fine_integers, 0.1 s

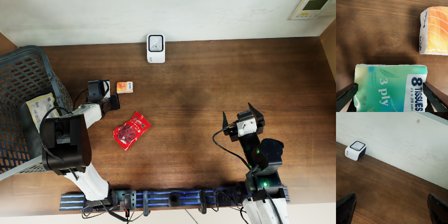R 272 -215 247, 98 15 -14, 19 -92 33, 79. L 425 282 17, 51 5 -86, 11 -99 1, 65. Camera 34 17 895, 35 0 -94, -3 -100 -1
27196,-21541,24653,22171,5656,19715,7891,42529,28244,1721,-30031,-1701,-8287,6465

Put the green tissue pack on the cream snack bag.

27199,-21542,24653,22168,5653,19719,7956,42446,28195,1729,-30084,-1716,-8206,5966
